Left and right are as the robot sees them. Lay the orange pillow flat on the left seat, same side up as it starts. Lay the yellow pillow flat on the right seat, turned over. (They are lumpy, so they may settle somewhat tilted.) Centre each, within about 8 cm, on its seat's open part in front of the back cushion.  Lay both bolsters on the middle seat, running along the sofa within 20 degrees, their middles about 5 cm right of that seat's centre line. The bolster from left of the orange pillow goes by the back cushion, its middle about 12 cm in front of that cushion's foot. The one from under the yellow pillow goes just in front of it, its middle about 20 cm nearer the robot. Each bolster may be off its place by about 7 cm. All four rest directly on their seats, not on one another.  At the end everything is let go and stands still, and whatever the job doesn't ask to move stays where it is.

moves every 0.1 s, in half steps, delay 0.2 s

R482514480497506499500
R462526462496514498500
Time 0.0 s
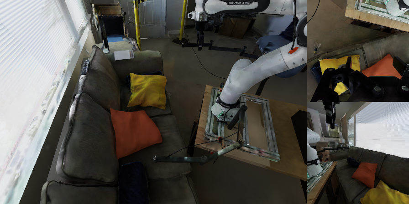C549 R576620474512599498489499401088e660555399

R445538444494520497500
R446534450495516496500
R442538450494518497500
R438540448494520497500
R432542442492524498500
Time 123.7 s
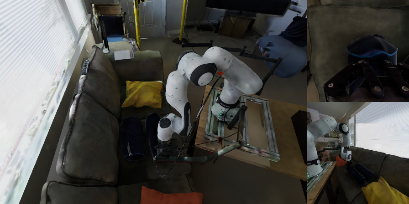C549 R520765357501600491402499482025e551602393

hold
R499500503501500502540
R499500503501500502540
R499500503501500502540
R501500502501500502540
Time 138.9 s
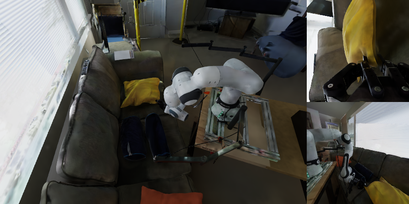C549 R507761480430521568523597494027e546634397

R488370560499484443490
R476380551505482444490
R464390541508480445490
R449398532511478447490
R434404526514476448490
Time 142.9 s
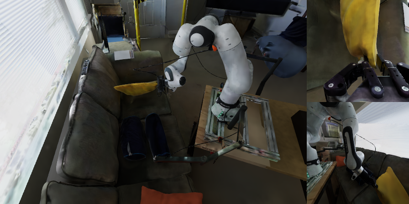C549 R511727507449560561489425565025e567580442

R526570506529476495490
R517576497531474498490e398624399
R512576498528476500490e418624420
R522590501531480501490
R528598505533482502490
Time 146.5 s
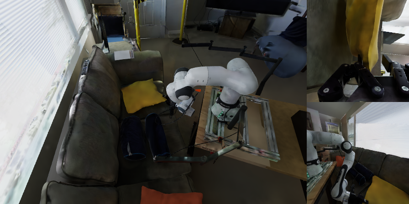C549 R526772505426511567487401502053e549654423

R498504497498500501522
R497498495500500500514
R500496496499500498505
R501496497
R501494497
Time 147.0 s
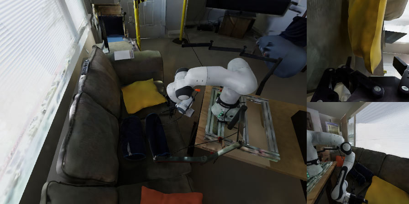C549 R526775506427511567488401503088e550656426

R500494496
R498492497
R500492496
R501492497
R502494499
R501494502
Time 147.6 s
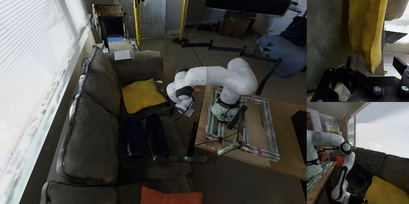C549 R526775506427512567487401503088e550655426

R501496502
hold
hold
hold
R517494477493500500500
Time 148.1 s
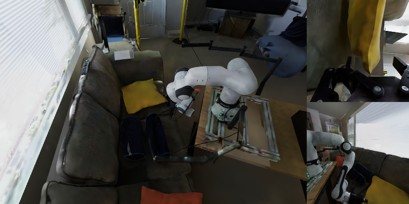C549 R526774505427512567487401503088e549654425

R532486452486502496500
R540482438481502495500
R523452424476506491500
R504424422472510488500
R477396428471514486500
R458376432472516484500e485294446
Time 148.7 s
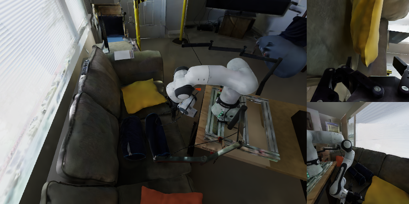C549 R531772498428520567482402510088e547647421

R468400452480512489500e495340459
R480430470489506493500
R500464488
R510490501
R507502508
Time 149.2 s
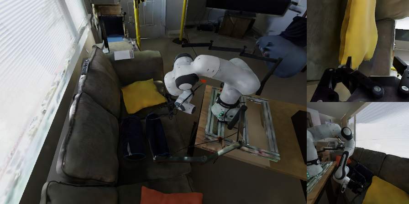C549 R525756487435534568476406524088e544621413

R500504507
R495504507
R494504506
R494504506
R494504506
R496504505
R497504502
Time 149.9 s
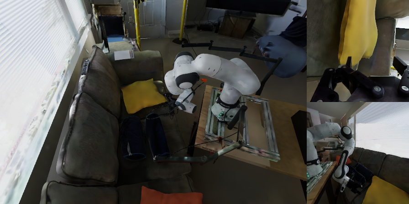C549 R526755488436535568475406525088e545619412

hold
hold
hold
hold
hold
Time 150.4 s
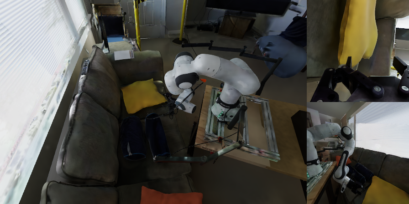C549 R526756488436535568475406524088e544620413

hold
hold
hold
hold
hold
hold
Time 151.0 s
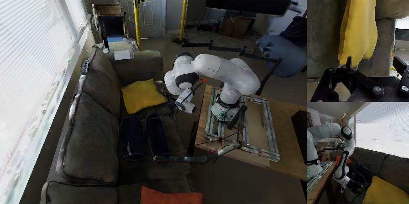C549 R526756488435534568475406524088e544620413

hold
hold
hold
hold
hold
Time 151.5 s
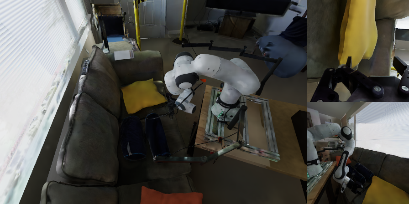C549 R526756488435534568475406524088e544620413

hold
hold
hold
hold
hold
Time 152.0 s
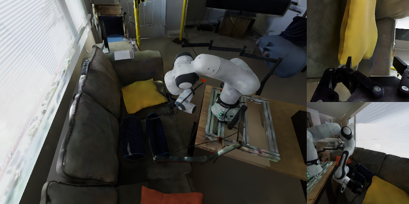C549 R526756488435534568475406524088e544620413

done
